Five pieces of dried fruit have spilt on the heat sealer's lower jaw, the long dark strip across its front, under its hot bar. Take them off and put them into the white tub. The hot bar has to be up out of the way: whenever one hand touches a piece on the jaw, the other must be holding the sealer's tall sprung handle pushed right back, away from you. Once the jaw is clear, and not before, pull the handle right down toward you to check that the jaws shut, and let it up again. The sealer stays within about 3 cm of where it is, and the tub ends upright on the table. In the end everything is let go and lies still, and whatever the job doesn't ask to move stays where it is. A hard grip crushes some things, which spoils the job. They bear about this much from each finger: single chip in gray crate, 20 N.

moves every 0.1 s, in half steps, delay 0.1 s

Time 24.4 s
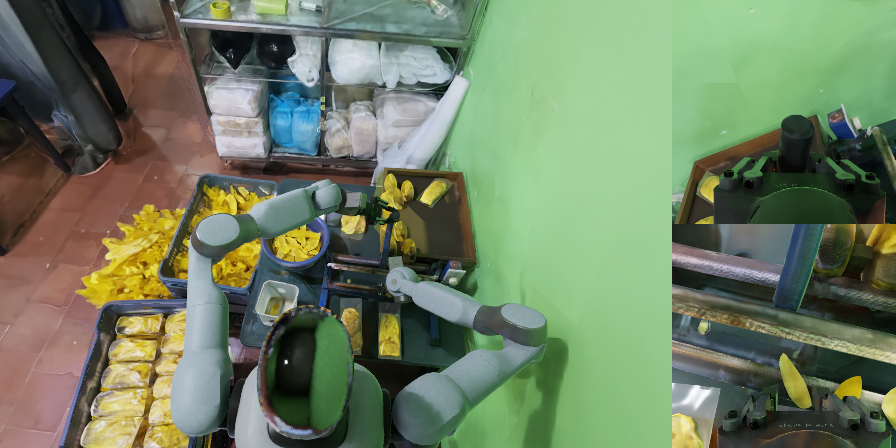C557 R555832388500595530600498507035e614720310 L558760425582556515485545412029e427694359

R502508502502500498495
R502506498500500498495
R502506494498500498490
R502506494498500500490
R504506494498500500490
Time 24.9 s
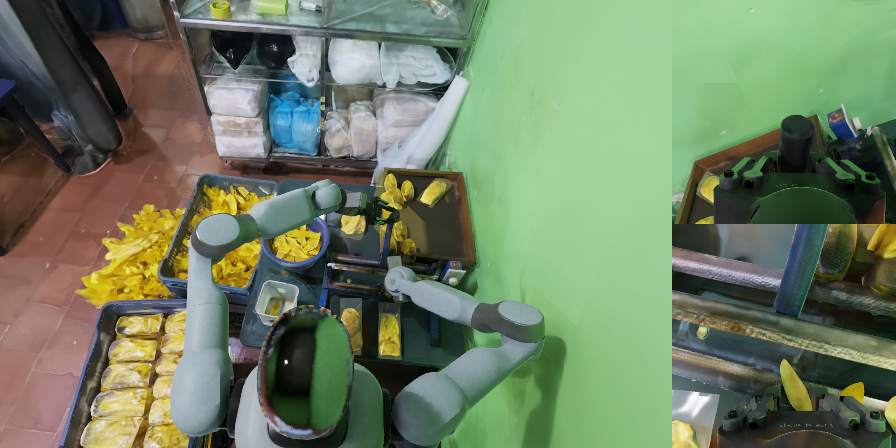C557 R554832390500595532600498507030e614719311 L558760425582556515485545412029e427694359

R506506494500500498490
R506506496500500498490
R504506494498500500490
R504506494498500500490
R504506496498500498495
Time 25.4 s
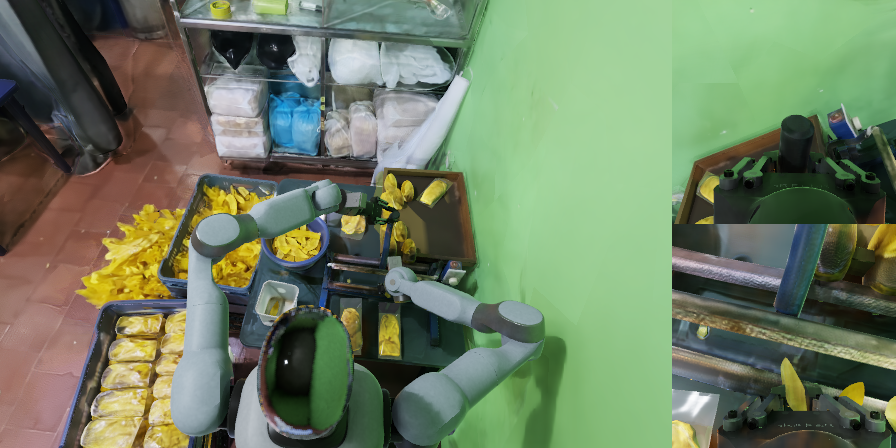C557 R554833390500595532600498507020e614719311 L558760425582556515485545412029e427694359

R504506496498500498495
R503494492500500498495
R503484490500500500505
R498454478e515466485
R494428472e520456476
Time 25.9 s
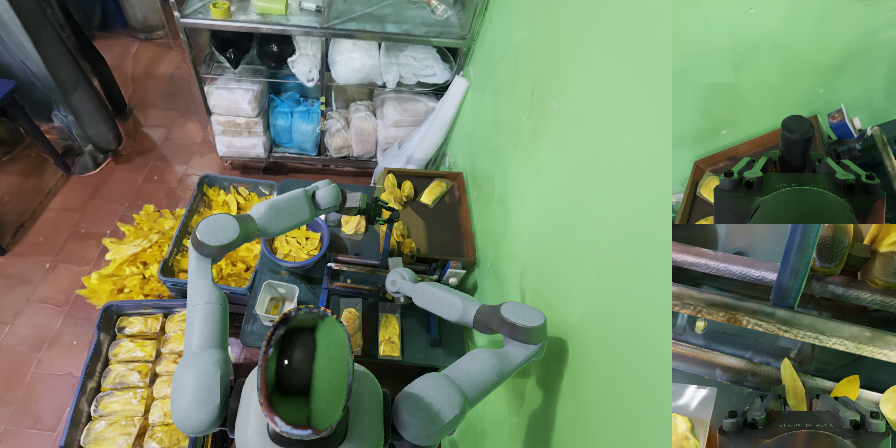C557 R556831387501595530600497507020e615718310 L558760425582556515485545412029e427694359

R493446483
R492480495
R494496500
R496496502
R496496502
R496496502
R498498502
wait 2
R486490499
R472484496498502502500
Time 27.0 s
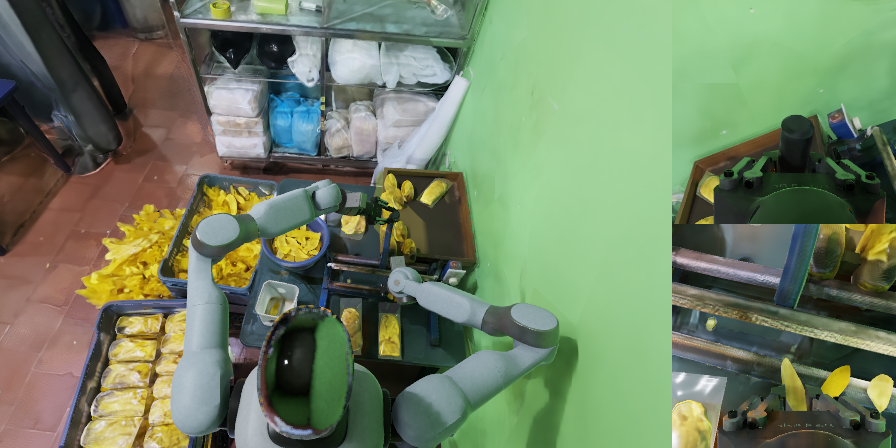C557 R555823384501595531600497507020e617713308 L558760425582556515485545412029e427694359

R435464491496504506500
R413450487496506506500
R383444485495504508500
R370448482493506511500
R363460486495508510500
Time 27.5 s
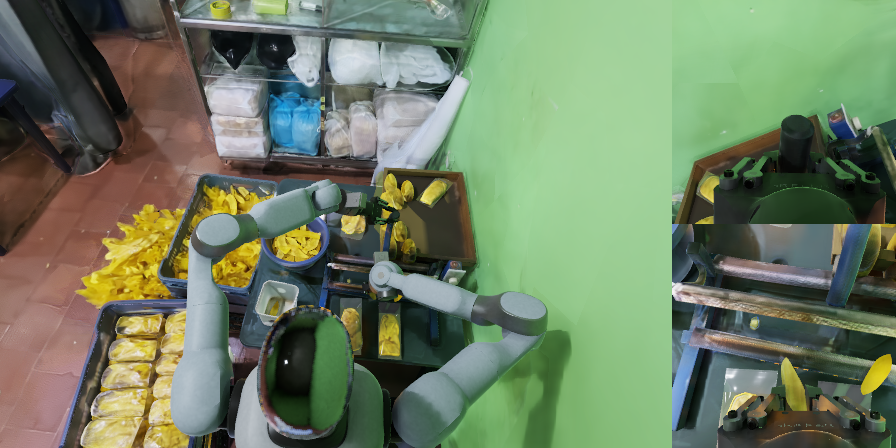C557 R535813380497597526600503501020e611713317 L558760425582556515485545412029e427694359

R361474486495508510500
R359486487493508513500e425544566
R361492488491508513500e418554560
R359496487491510513500
R359494491493510511500
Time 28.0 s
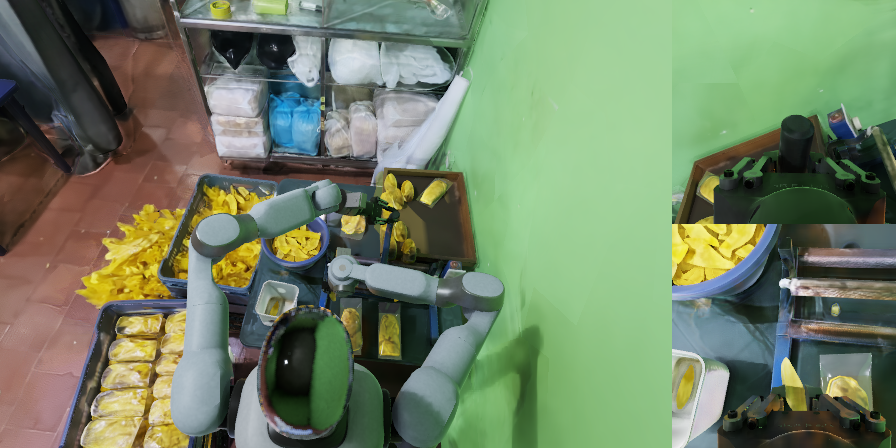C557 R503808376490597521599512493020e595719332 L558760425582556515485545412029e427694359

R361494490491510511500
R363496490491510511500e396550536
R373506496493510511500e403558521
R381518495491510513500
R420550504494508506500
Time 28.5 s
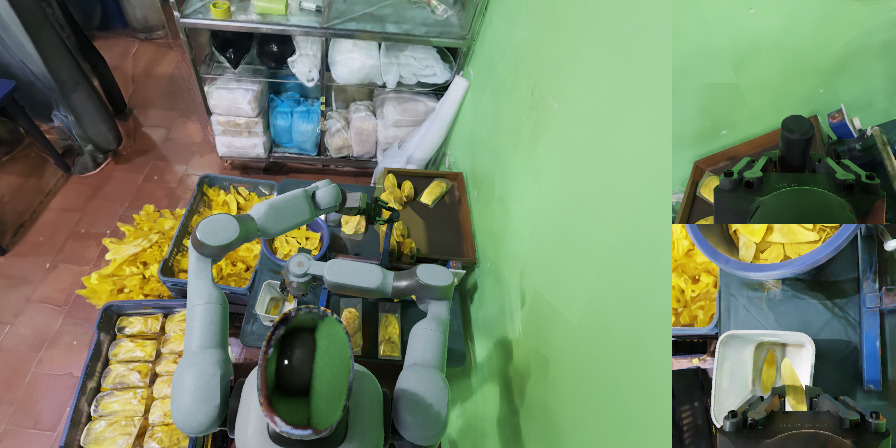C557 R464808373481597514596521483020e567731344 L558760425582556515485545412029e427694359

R449576512
R473598512
R481604513e462564479
R487598513e468562474
R487588509
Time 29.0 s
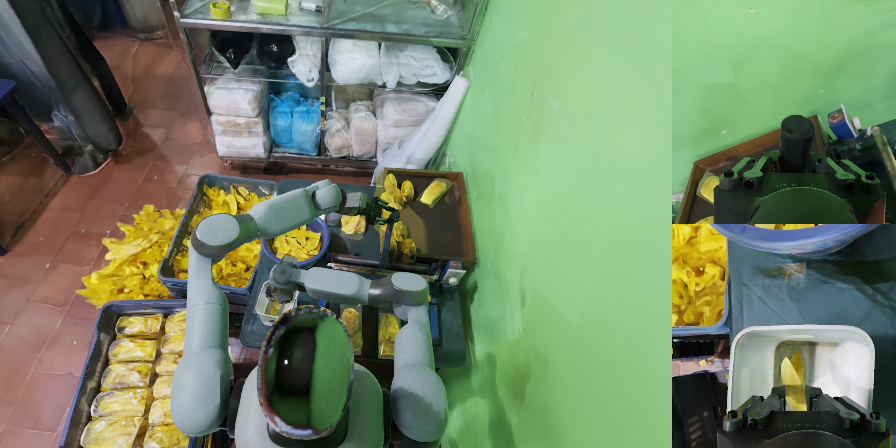C557 R452825376479597514596523482020e555741343 L558760425582556515485545412029e427694359

R487570511
R495564508
R496544504
R498530502
R498514502500500500514e493516490
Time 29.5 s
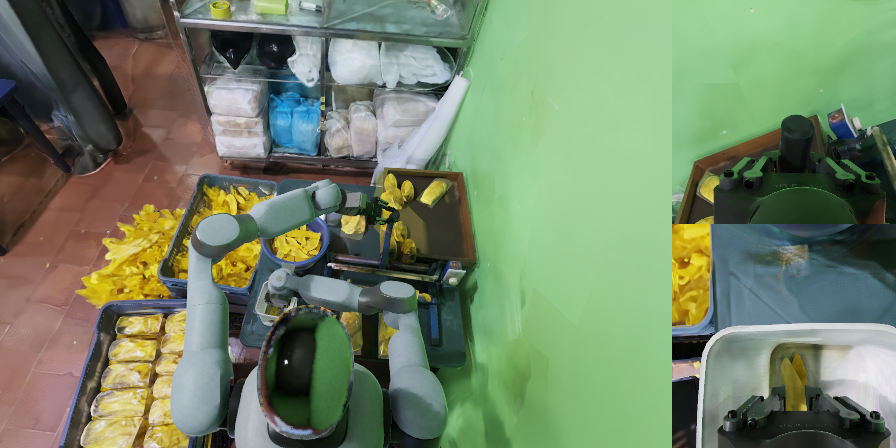C557 R449842378479597513595523480020e548749340 L558760425582556515485545412029e427694359

R500506500500500500511e497514492
R500500500500500500508
hold
hold
hold
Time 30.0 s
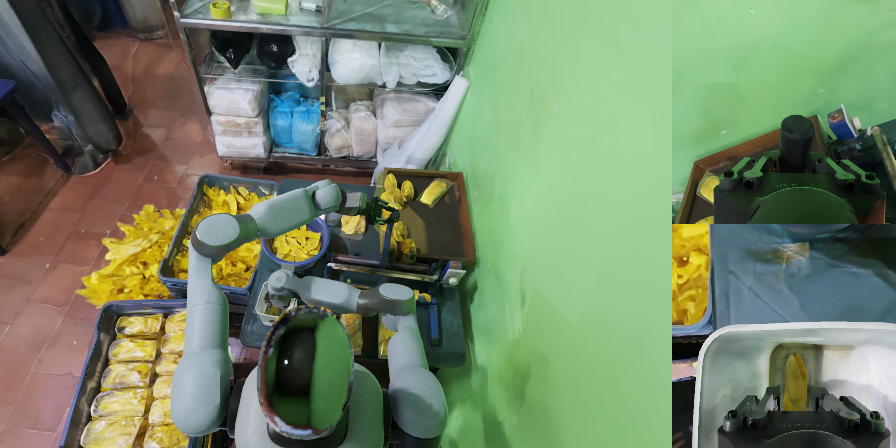C557 R449843378479597513595523480029e548750339 L558760425582556515485545412029e427694359

R504488498
R506476498
R510446495
R515422491
R515398487
R517388483
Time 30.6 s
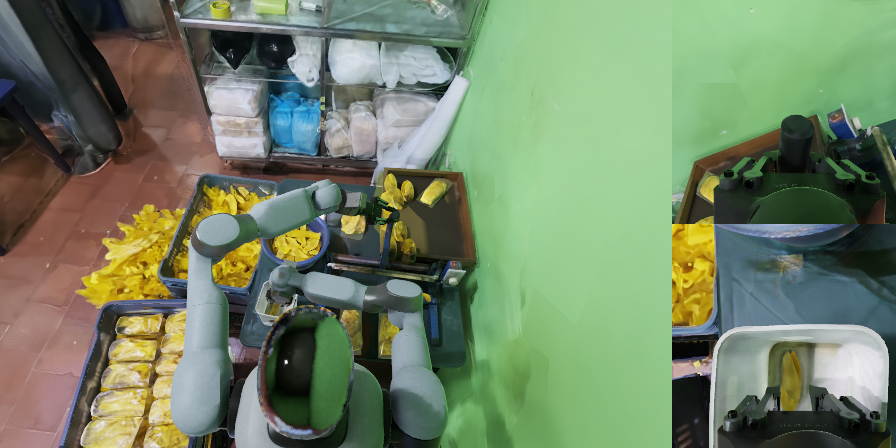C557 R452831376480597513596522480030e553746340 L558760425582556515485545412029e427694359

R523388484
R529394486
R558428492502502498500
R582460496504502494500
R614490499503504490500
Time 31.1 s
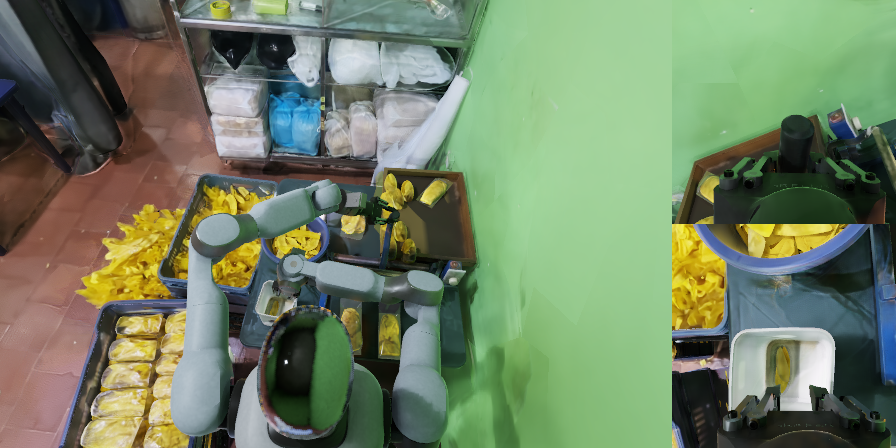C557 R460808373480597514595522480030e563738343 L558760425582556515485545412029e427694359

R624500501505506492500e596468473
R635508502505506490500e602466464
R634510498505504490500
R632510498505504490505
R632510498505506490505
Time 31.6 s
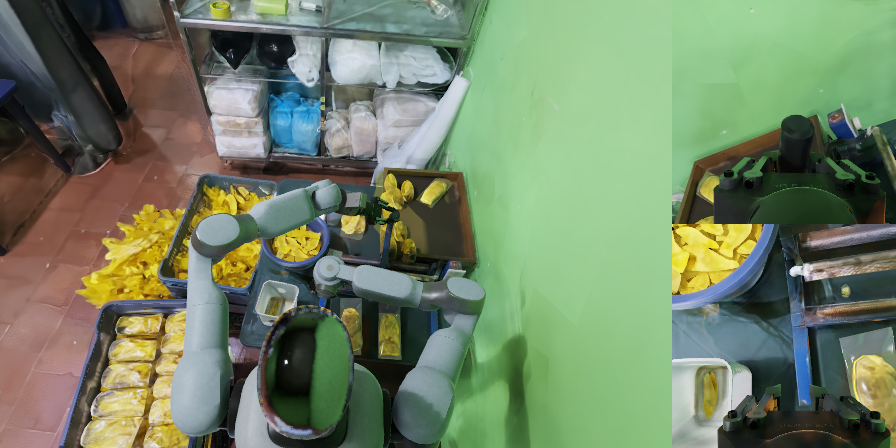C557 R496809375491598519596514475030e589731333 L558760425582556515485545412029e427694359

R632510500505506490505
R634510500505504490500
R635512502505504490500
R635512502505506490500e565466431
R633514506503506490500e555468434
